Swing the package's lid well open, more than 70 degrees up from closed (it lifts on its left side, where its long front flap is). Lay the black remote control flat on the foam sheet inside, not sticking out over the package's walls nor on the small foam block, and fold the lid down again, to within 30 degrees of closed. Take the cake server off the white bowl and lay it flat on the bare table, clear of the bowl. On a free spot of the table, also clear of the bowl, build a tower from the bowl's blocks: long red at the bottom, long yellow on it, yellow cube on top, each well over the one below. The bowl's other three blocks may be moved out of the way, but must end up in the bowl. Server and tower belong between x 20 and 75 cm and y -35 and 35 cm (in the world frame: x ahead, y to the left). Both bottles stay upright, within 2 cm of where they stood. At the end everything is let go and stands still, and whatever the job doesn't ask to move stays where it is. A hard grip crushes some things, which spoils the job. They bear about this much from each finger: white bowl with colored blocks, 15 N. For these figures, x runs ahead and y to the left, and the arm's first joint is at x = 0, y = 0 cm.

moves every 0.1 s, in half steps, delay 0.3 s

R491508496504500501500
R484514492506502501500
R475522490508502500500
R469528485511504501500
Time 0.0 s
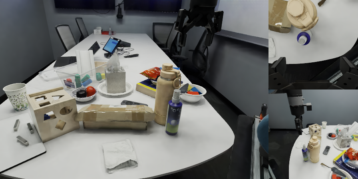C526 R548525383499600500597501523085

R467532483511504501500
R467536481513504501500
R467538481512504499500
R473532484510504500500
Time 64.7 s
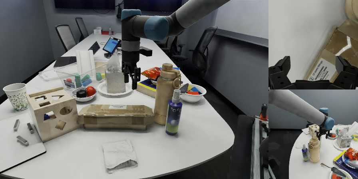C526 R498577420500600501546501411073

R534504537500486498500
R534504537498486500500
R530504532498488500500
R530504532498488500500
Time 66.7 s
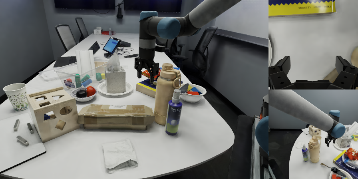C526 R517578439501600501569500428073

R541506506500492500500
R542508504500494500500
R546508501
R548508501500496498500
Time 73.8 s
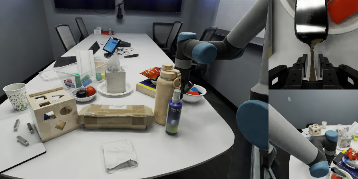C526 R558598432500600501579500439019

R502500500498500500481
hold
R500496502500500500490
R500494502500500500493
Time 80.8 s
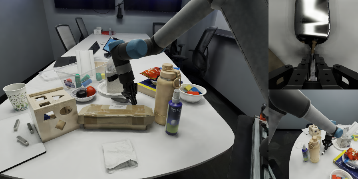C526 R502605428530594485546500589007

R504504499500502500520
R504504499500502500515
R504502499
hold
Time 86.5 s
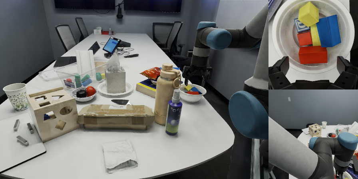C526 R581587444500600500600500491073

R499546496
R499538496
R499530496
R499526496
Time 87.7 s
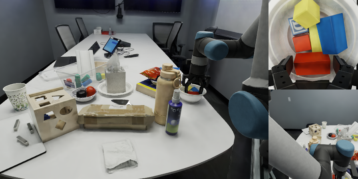C526 R582597444501600501600500491064

R500502498500500500460
R500502498500500500460
hold
hold
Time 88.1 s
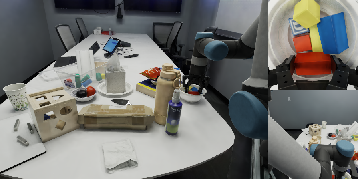C526 R581597444500600500600500491055

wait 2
R502486500
R504470499
R504448499
R506428501
R506424499
R507426494500502500490
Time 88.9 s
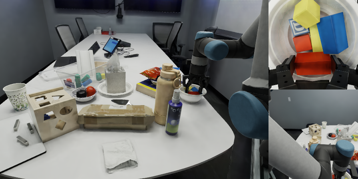C526 R582596444500600500600500491055

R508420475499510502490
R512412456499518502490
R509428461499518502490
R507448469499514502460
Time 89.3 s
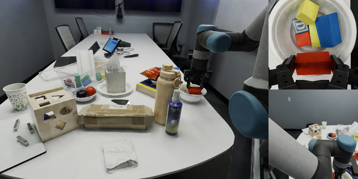C526 R582589443500600500600500491055

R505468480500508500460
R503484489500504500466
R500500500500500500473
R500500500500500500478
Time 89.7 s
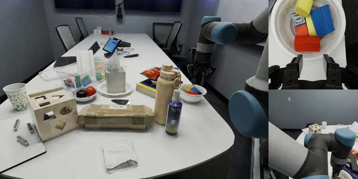C526 R583580439499600499599500485031

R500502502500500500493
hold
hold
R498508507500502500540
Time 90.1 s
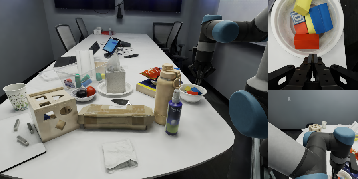C526 R583579438499600499599500484002

R497514511500502500540
R495518514500504502540
R494520518502504501540
R492518518502504501540
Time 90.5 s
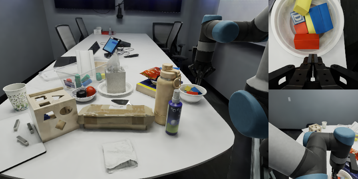C526 R583580438499600499599500483002

R492518518502502501540
R492516516502502500536
R494514516500502500535
R494512516500502500530
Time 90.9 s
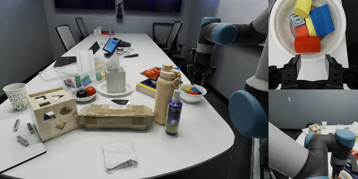C526 R583582440499600499598501481042

R496512516500502500519
R495510514502502501505
R495510514
R495508512
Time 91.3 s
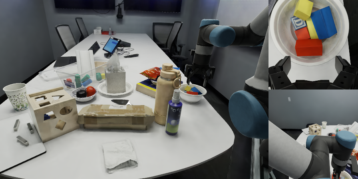C526 R582584441499600499598501480076

R495508512
R496508509
R496508507
R496506509500502500500
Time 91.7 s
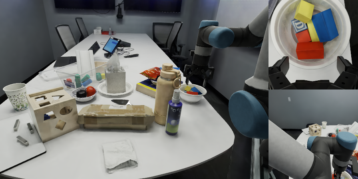C526 R582585442498600500598502480076

R496506509
R496504509
R496504509
R496504509
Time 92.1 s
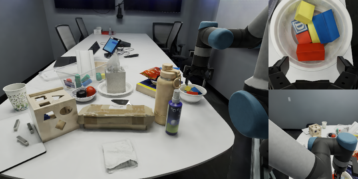C526 R581586443498600500598502479076

R496506509
R496506509
R496504509
R496504509
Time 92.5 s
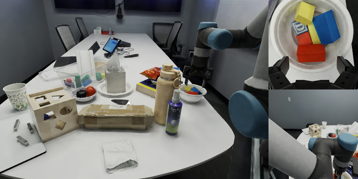C526 R581587443498600500598502478076

R496502507
R496500507
R498500507
R497498505
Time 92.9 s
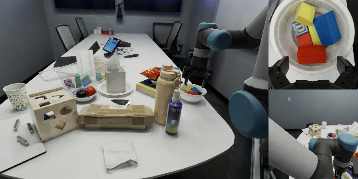C526 R581588444498600499598502478076

R499498504
hold
hold
hold
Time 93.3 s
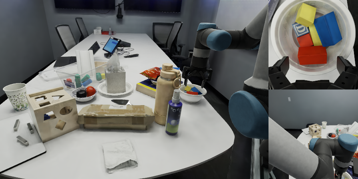C526 R581588444498600500598502479076

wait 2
R500512500500502500488
R500524500500502500488
R500536498500502502488
R499546496
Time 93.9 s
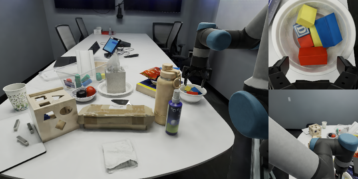C526 R581588445498600500598502479076

R499550496500500500495
R499552496
R499550496
R501542494
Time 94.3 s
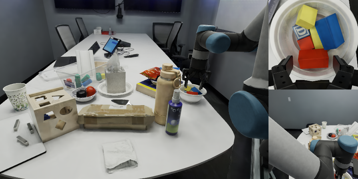C526 R580592445498600501598502478064

R501534494
R501528494
R501522494
R501516494
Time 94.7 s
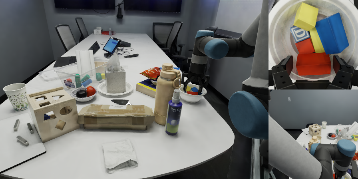C526 R580597445498600501598502478064

R501512494
R501508494498500500460
R501506494498500500460
R501504494498500500460
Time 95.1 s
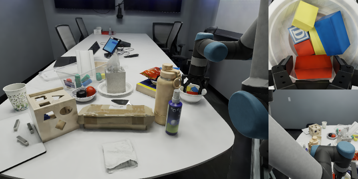C526 R580599445498600501598502478064

R501504496
R499502496500500500460
R500502498500500500460
R500502498500500500460
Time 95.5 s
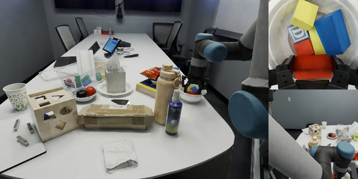C526 R580599445498600501598502478056

hold
hold
hold
hold
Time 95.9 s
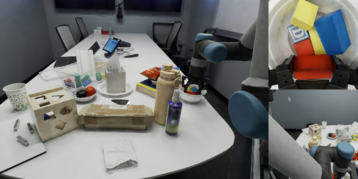C526 R580599445498600501598502478055

R500480498
R500460498
R501434496
R501410498
R503406489499506502490
R505408480499510502490
R513394453495520505490
R520380429494530508490
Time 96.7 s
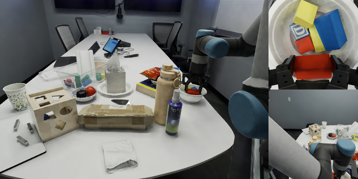C526 R580592444498600500598502478055

R518400438496526507490
R513428452495520505490
R509456471499512502490
R504476484499506502490
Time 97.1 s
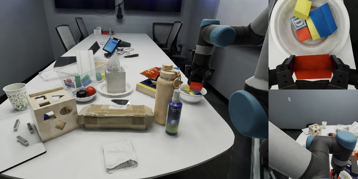C526 R582580438496600498595503470055

R502486493
R501492498
R502494500
hold
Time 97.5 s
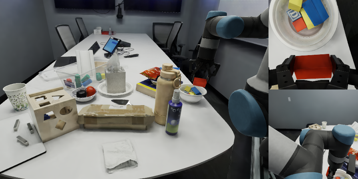C526 R583576434494600497594504466055

hold
hold
hold
hold
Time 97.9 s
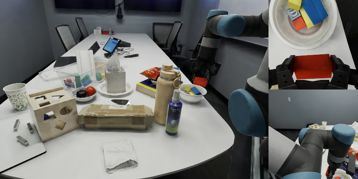C526 R583575434494600497594505465055

R503508497500506500490
R514528480495526505490
R527556458489554513490
R536584429481584521490
R539604406472612528490
R534614387465630533490
R524610379462640536490
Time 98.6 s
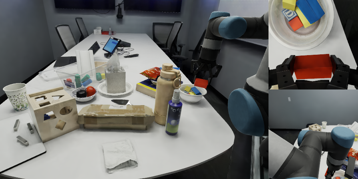C526 R585579431490599495588507453055

R510598382459636535490
R497580398463622532490
R491558422471594526490
R491536449480564517490
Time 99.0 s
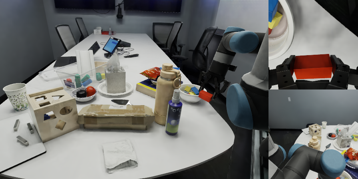C526 R589590420475596491556507417055

R492520469488538509490
R496510483493520506490
R498506490497508503490
R499504494
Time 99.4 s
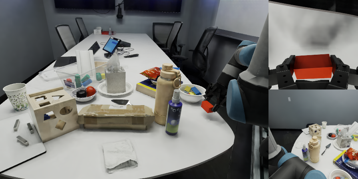C526 R589599410460591493514499401055

R499502496
R497502497
hold
hold
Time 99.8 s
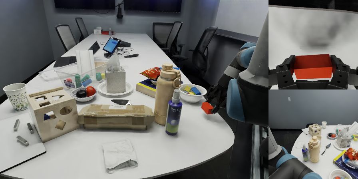C526 R589599409459591494510498401055

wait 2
R504512501501500498490
R509522502
R513532501
R511534501
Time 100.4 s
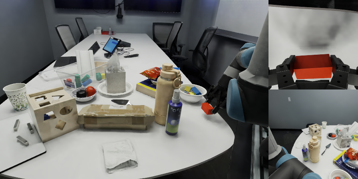C526 R588599408459591494510498401055

R506534501
R502530500
R498524499
R498520499
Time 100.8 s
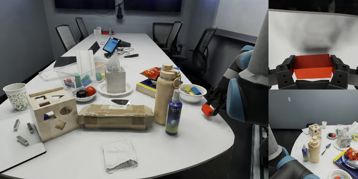C526 R589602408459591494510498401055

R496516499
R498512499
R498508500
R498504500500500498517
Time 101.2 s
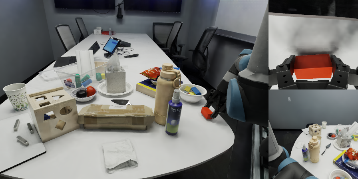C526 R589606408460591494510498401055

R498502500500500498517
R500500500500500498517
R500500500500500500517
R500500500500500500517
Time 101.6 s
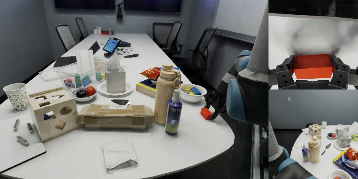C526 R589607408460591494510498401055

hold
hold
hold
hold
